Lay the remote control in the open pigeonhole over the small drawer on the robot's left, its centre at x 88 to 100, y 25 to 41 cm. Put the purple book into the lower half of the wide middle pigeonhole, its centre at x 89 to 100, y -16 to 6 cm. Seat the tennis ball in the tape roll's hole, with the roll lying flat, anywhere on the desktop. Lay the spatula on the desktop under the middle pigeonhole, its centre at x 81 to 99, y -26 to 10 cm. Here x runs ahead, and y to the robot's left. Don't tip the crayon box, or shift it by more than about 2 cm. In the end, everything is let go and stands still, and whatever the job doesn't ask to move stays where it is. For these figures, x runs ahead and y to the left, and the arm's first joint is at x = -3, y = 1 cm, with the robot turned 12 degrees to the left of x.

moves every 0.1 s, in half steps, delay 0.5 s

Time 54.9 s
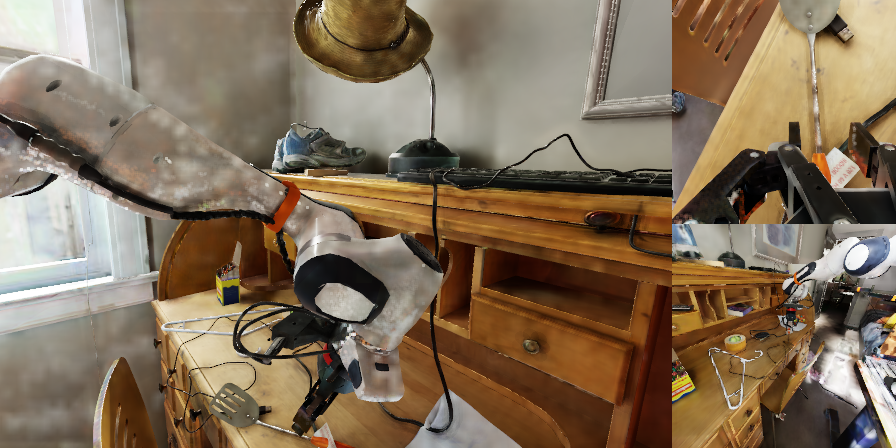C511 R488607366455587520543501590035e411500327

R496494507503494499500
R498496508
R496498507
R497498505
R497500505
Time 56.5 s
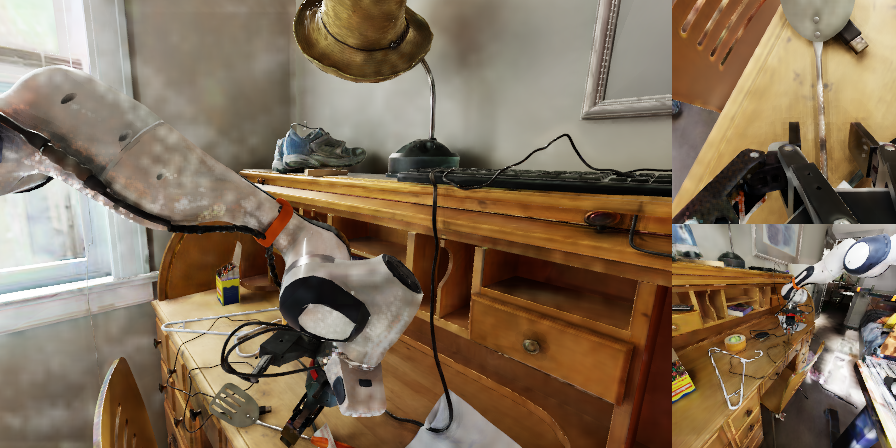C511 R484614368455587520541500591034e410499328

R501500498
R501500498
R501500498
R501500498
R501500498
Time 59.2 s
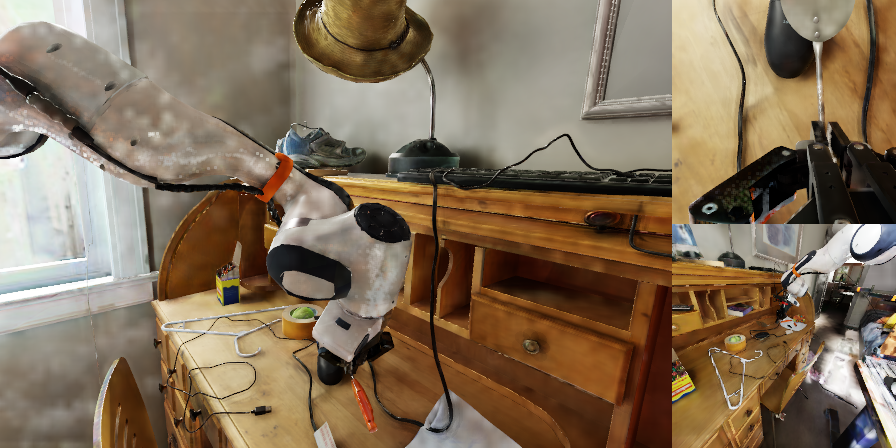C511 R509596387495587549599499512004e406489332

R565514550501562498496
R555514543502546496496
R541512534504528497496
R531508527504516497496
R523506520504510497496
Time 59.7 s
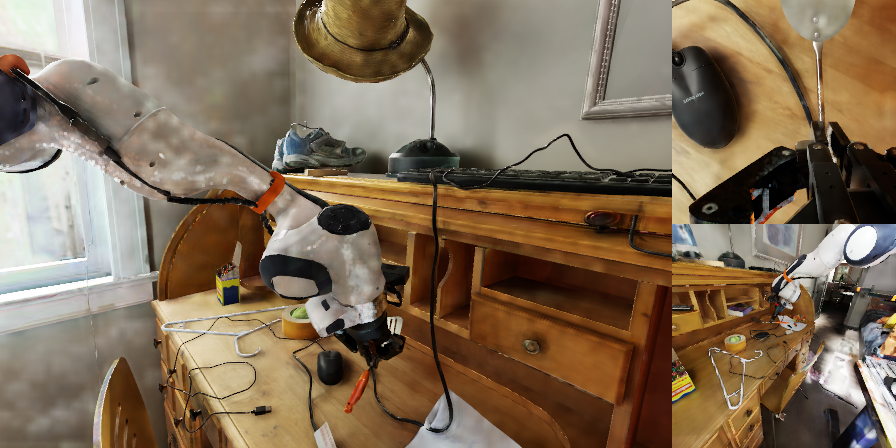C511 R521598395521588543590500456004e403493342

R519502521502506496496
R516502521
R515504523
R512504521
R509504518
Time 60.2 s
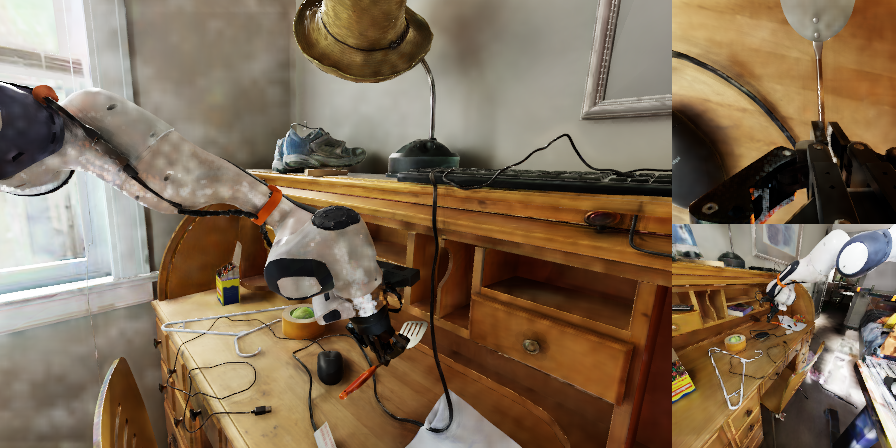C511 R527600399530588537577500437004e402499348

R506502510
R504498502
R502496496
R500496496
R497496496
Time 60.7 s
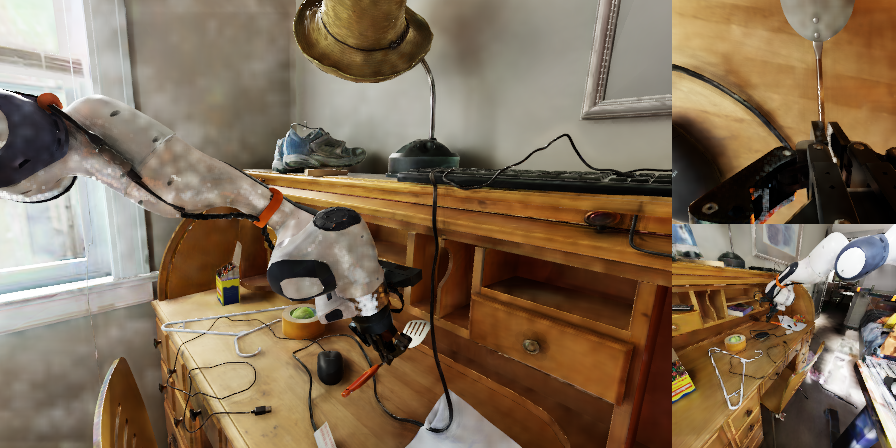C511 R528600401531588536576500435004e403501348

R496498498
R496498498
R496498498
R496498498
R496498498
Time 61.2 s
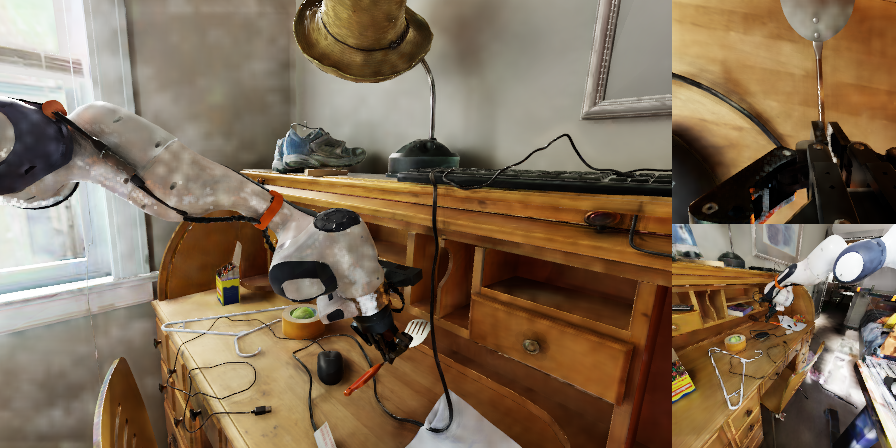C511 R529600402532587536576499435004e403503349

R496498498
R496498498
R496498498
R496498498
R496498500
R496500500
R496500500
R496500500
R503518508
R511536514
R519554521
R530570526
R532572525
R531566522
R526550515
R522532513
R519520512
R515512510
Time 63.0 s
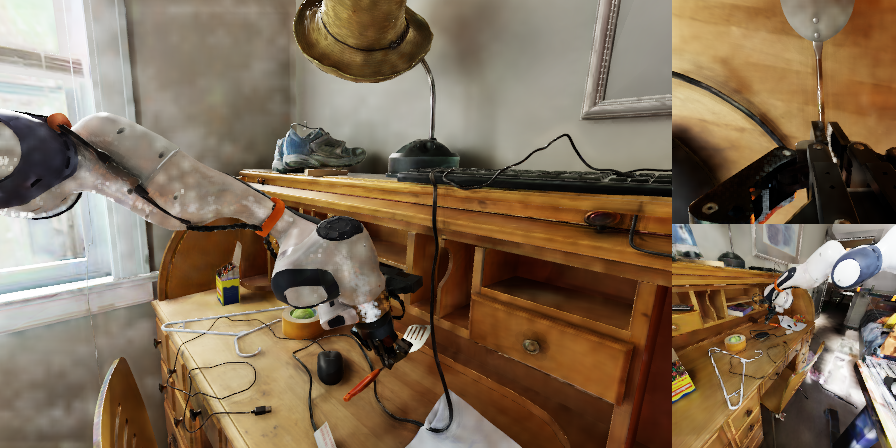C511 R530605403531588537576501435004e404507349

R514512507498500499525
R511514505498500499525
R509516504498498499523
R509518504496498498515
R507518504496498498507
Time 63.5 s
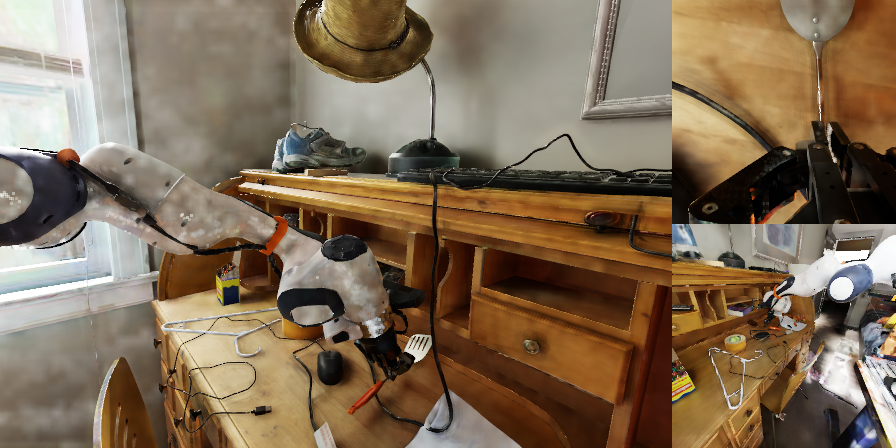C511 R532612405531587537576501435004e405516349

R507518504
R507516504
R509512504
R511504505
R511496505
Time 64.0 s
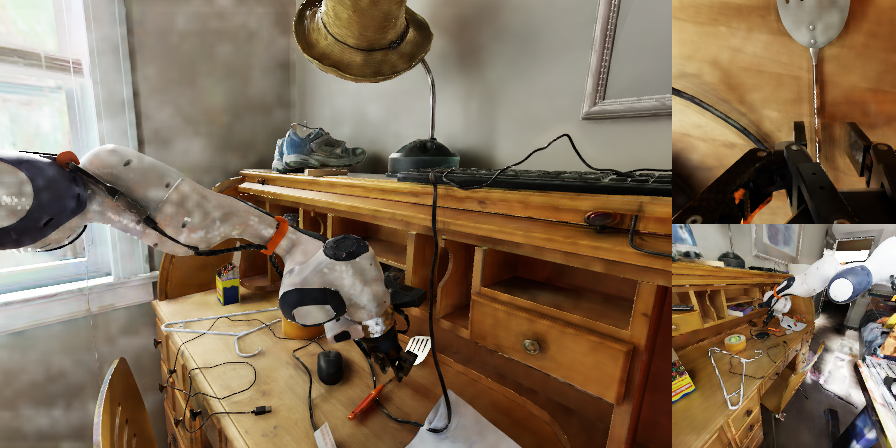C511 R532611405531587538576501435029e405518348

R507490504
R504490502
R500494500
hold
hold
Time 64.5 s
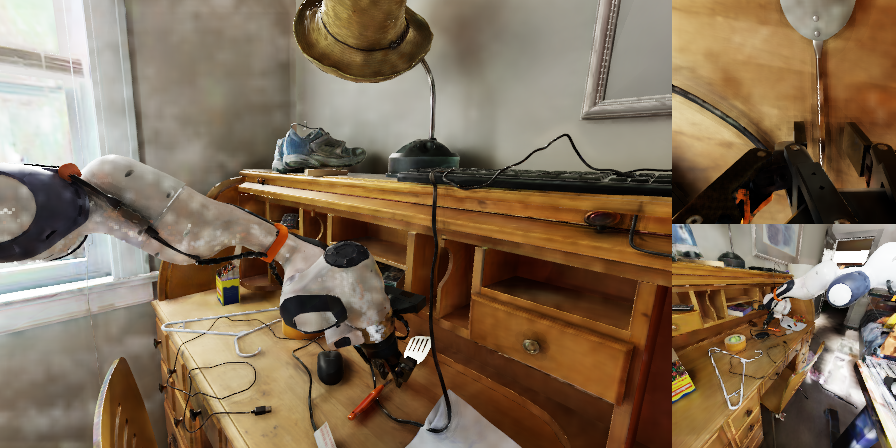C511 R532615405531588537576501435029e406521348

hold
hold
hold
hold
hold
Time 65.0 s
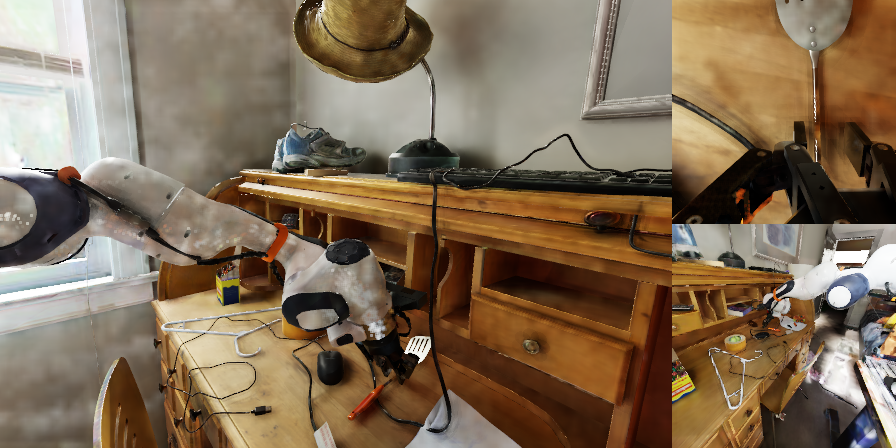C511 R533613406532587537576500435029e406522348

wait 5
R500496500
R500496500
R491470491
R485446481
R467410454
R451380431
R433368405
R416364389
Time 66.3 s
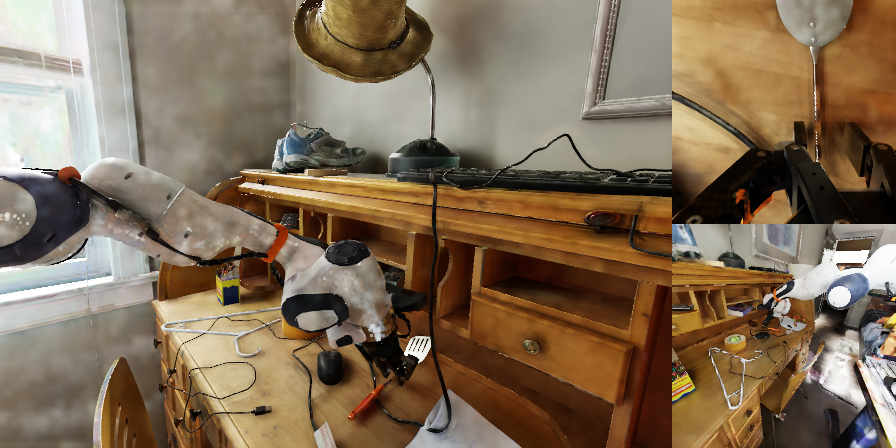C511 R533614405531588537576500435029e405520348

R409378386
R406394389
R420420414
R437440438
R459464466
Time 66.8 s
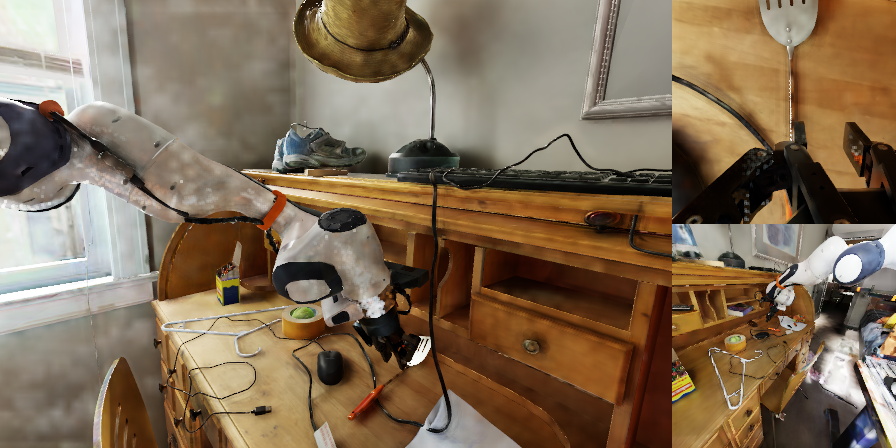C511 R531597396533588536576498435029e403501347

R478482487
R493492496
R503496504
R509494504503500495500
R512492504503500495500
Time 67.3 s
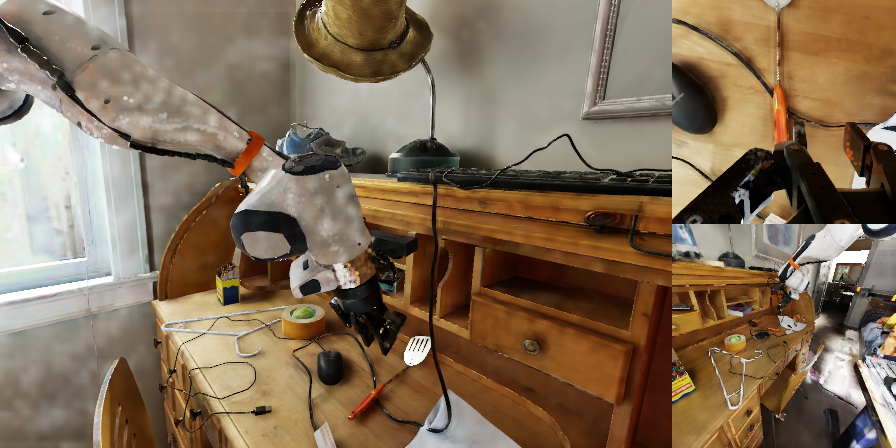C511 R519580379530589535576500435029e394475341

R510492503
R508494502
R506496501
R504498500
R504500500
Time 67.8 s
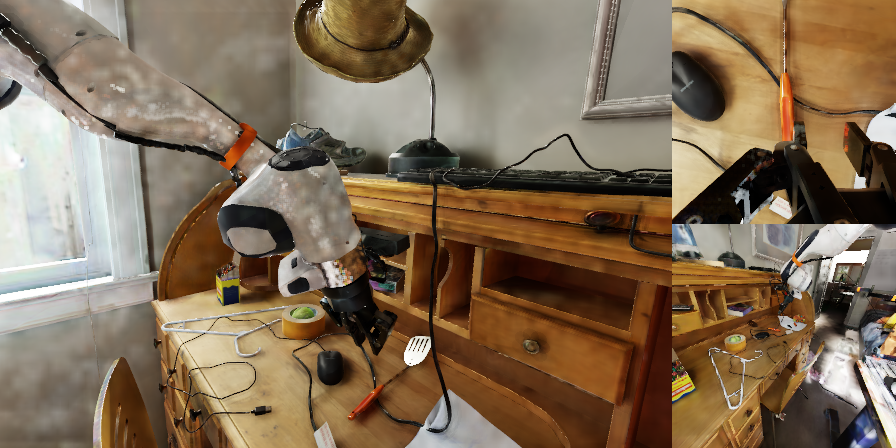C511 R516579378530588536576501435029e392472340

R504500502
R504500502
R504500502
R504500502
R504500502
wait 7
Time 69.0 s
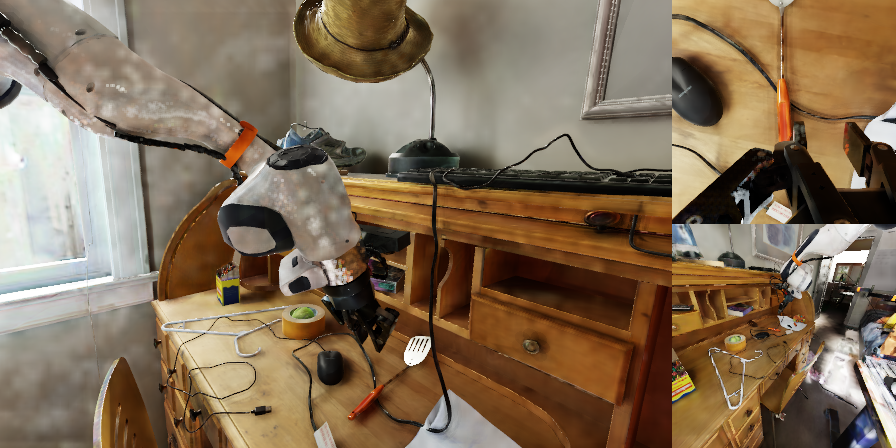C511 R517578378532588537576500435029e392472340

hold
hold
hold
hold
hold
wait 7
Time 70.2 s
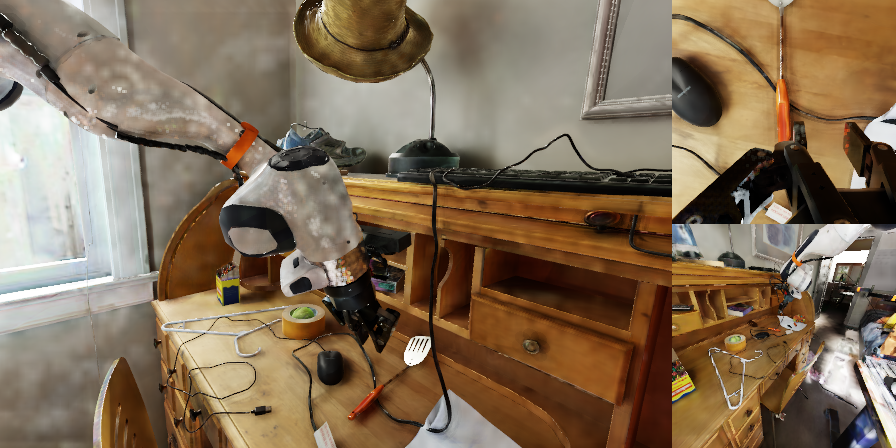C511 R517578378531588537576500435029e392472340

done
